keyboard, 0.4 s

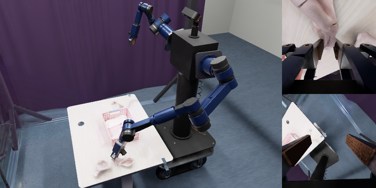R -82 748 1828, -26 96 -8, 35 17 92, 75. L -163 1124 937, -30 95 10, -53 -7 -85, 21. Camera 1159, 0 56 83, 100 0 0

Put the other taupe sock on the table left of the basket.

L> r1 z24
